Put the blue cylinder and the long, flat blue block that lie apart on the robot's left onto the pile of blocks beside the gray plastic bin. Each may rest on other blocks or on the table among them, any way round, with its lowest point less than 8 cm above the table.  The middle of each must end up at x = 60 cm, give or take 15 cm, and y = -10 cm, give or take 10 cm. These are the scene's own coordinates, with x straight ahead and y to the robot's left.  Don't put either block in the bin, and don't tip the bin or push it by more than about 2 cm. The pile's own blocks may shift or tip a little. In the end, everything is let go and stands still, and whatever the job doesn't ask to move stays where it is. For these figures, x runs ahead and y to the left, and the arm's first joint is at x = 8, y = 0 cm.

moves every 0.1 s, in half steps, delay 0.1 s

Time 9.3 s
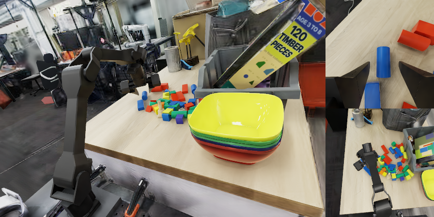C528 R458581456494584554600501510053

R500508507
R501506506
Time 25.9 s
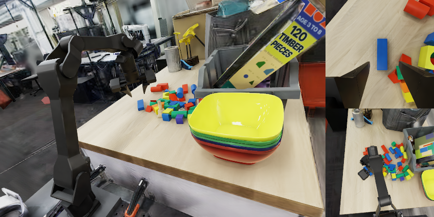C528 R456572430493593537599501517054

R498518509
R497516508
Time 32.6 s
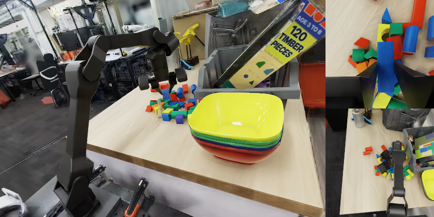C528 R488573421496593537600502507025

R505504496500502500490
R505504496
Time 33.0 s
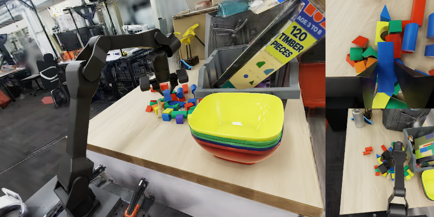C528 R488574420496593537600502506025

R505506496
R506504495
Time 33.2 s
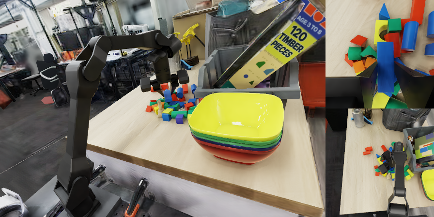C528 R489575420496593537600502506025

R502502497500500500490
hold
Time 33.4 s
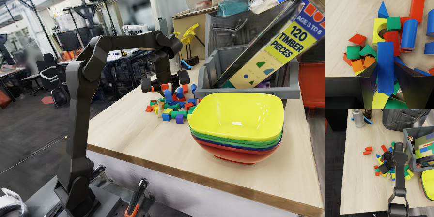C528 R490575419496593537600502505025

R500500500503500500504
hold
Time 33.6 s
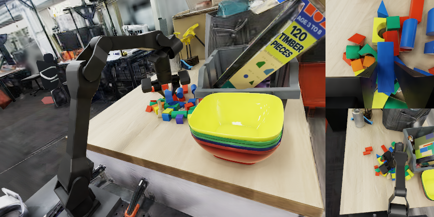C528 R490575419496593537600502505025

hold
hold
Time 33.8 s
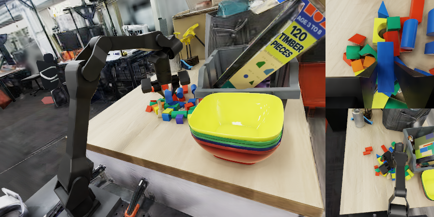C528 R490575419496592538600502505025

R502500501500500500490
R502500501
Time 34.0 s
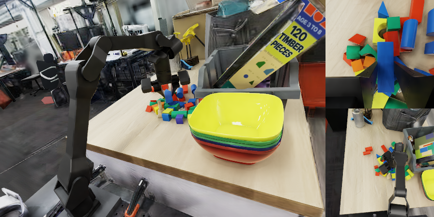C528 R490575419496592538600502505025

R500498500500500500504
hold
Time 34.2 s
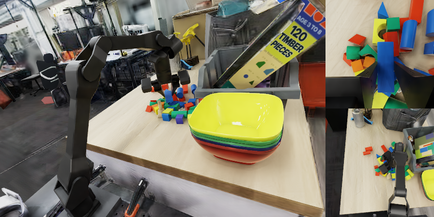C528 R490575419496592538600502505025

hold
R500504500
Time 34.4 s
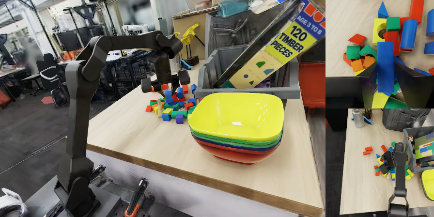C528 R490575419496592538600502505025

R500506500500500500490
R500508500
R500508500500500500504
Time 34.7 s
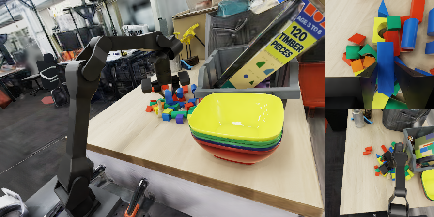C528 R490576419496592538600502505025

R500508500
R500508500
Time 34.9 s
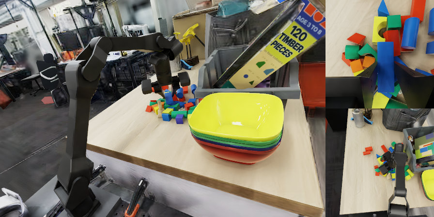C528 R490577419496592538600502505025

R500508500
R500508500500500500490
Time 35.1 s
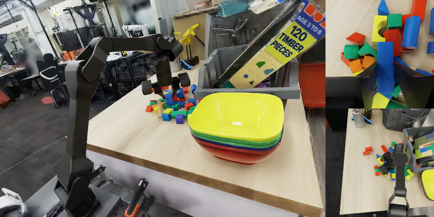C528 R490577419496592538600502505025

R500510500
R500500500500500500504
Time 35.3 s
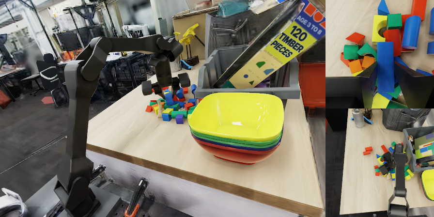C528 R490578419496592538600502506025

R500500500
hold
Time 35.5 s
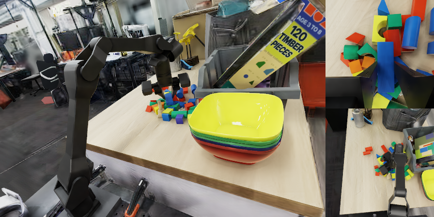C528 R490578419496592539600502506025

hold
R500502500500500500516
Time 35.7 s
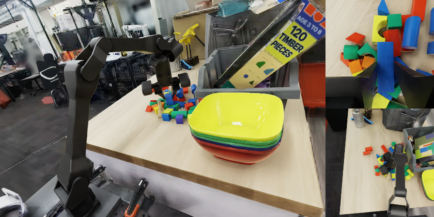C528 R490578419496592539600502506025

R500502500500500500516
R500502500499500502511
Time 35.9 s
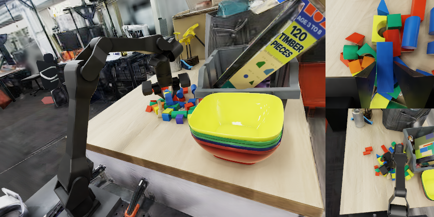C528 R490578419496592539600502505037

hold
hold
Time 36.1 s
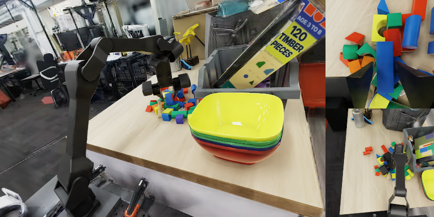C528 R490578419496592538600502505040

hold
hold
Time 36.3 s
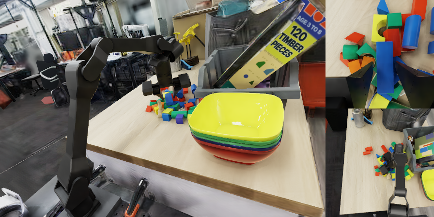C528 R490578419496592538600502505040

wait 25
R498476496
R495450496
R488426486501500498519
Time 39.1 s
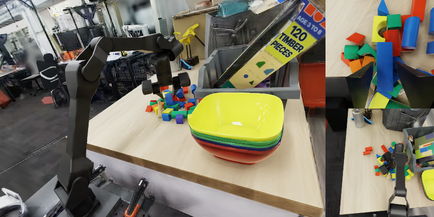C528 R489575419496592538600502505040

R480412477501500498519
R468412463500500500508
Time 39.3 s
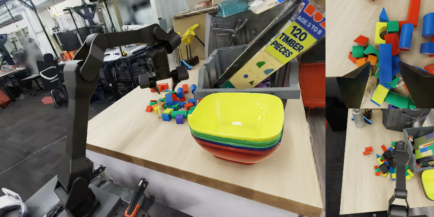C528 R488568417496592538600502506057

R461416456
R459430454
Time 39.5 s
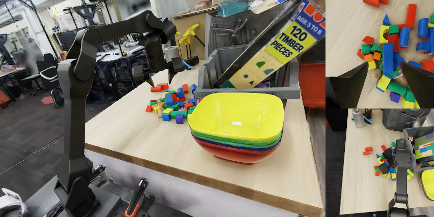C528 R485558414496592538600502506059

R461442456
R476468475
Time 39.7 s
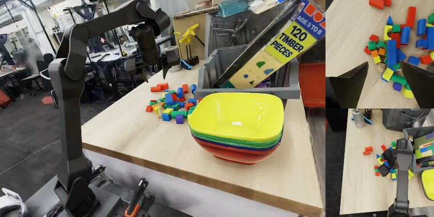C528 R481551409496592538600502506059

R492490491
hold
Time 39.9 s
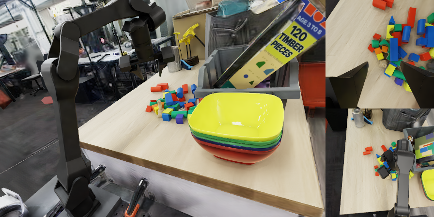C528 R479548407496592538600502506059

hold
hold
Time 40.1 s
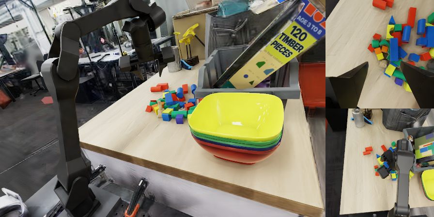C528 R479548407496592538600502506059

hold
hold
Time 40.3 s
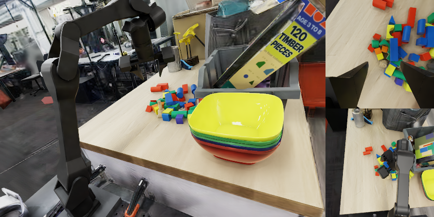C528 R479548407496592538600502506059

hold
hold
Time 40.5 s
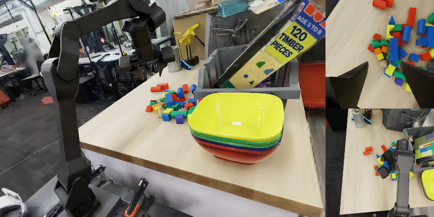C528 R479548407496592538600502506059

hold
hold
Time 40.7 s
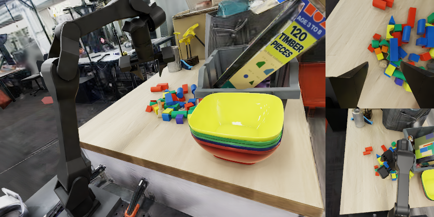C528 R479548407496592538600502506059

hold
hold
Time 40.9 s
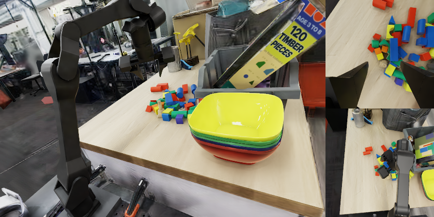C528 R479548407496592538600502506059

hold
hold
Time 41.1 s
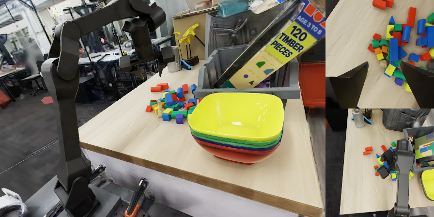C528 R479548407496592538600502506059

done
